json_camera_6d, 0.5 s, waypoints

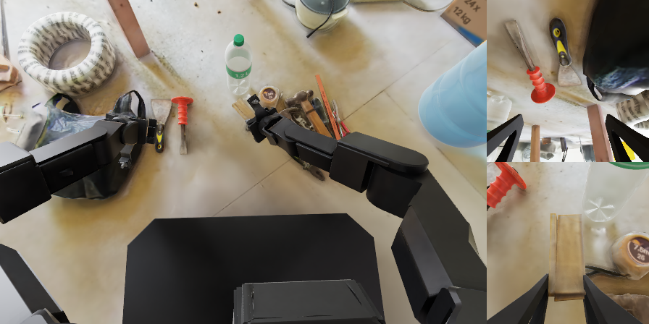R 29 -140 909, -45 -33 83, 77 -62 17, 34. L -302 -105 813, 3 -23 97, -99 -14 0, 87. Camera 951, 3 -24 -97
{"right": {"position": [0.029, -0.140, 0.909], "rotation": [-0.451, -0.713, -0.537, 0.769, -0.616, 0.173], "gripper": 0.034}, "left": {"position": [-0.302, -0.105, 0.813], "rotation": [-0.137, 0.963, 0.231, -0.990, -0.141, 0.001], "gripper": 0.087}}

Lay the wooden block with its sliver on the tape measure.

{"right": {"position": [0.072, -0.177, 0.934], "rotation": [-0.268, -0.832, -0.486, 0.919, -0.372, 0.129], "gripper": 0.030}, "left": {"position": [-0.302, -0.105, 0.813], "rotation": [-0.137, 0.963, 0.231, -0.990, -0.141, 0.003], "gripper": 0.088}}
